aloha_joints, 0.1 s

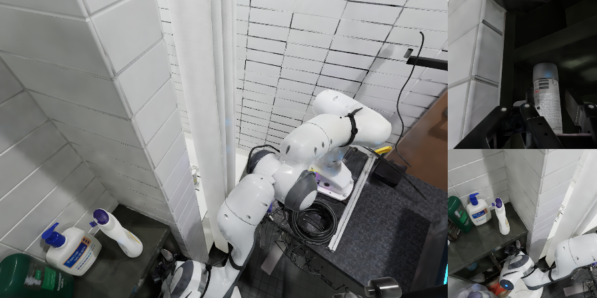R joints 75 87 9 -45 -61 106 130, 304 650 -121, 70 -30 -65, 39 92 0, 36. Camera -18 690 838, 40 -50 -76, -78 -62 0
[1.316, 1.514, 0.149, -0.788, -1.060, 1.842, 2.278, 0.43]

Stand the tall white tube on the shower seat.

[1.315, 1.514, 0.150, -0.788, -1.060, 1.842, 2.277, 0.39]
